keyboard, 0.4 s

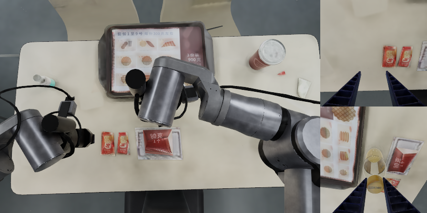R -13 687 61, 0 100 0, 25 0 -97, 34. L -261 747 -37, 1 100 -1, 100 -1 2, 54. Camera 860, 0 100 10, 100 0 0

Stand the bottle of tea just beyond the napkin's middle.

R> z39 L> x1
